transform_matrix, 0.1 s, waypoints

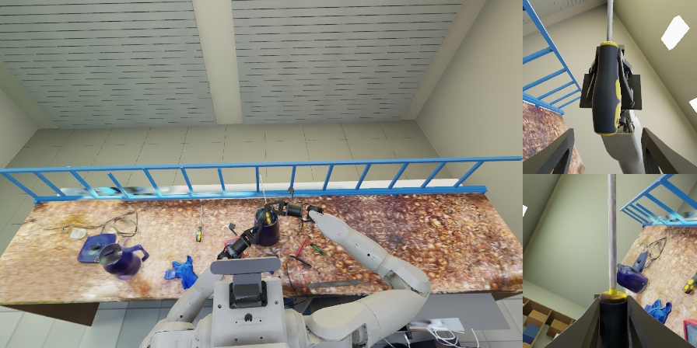R 524 -86 400, 25 97 4, 51 -10 -85, 21. L 444 -40 354, 55 -76 35, -51 3 86, 54. Camera -55 -36 1352, 63 -2 -78, -5 -100 -2
right matrix: 0.822 0.512 0.250 0.524 -0.232 -0.100 0.968 -0.086 0.520 -0.853 0.036 0.400; gripper: 0.021
left matrix: 0.662 -0.510 0.549 0.444 0.652 0.032 -0.757 -0.040 0.369 0.859 0.354 0.354; gripper: 0.054

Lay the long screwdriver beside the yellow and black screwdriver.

right matrix: 0.817 0.518 0.252 0.524 -0.231 -0.106 0.967 -0.086 0.528 -0.848 0.033 0.401; gripper: 0.000
left matrix: 0.660 -0.508 0.553 0.460 0.651 0.020 -0.759 -0.064 0.375 0.861 0.344 0.362; gripper: 0.055
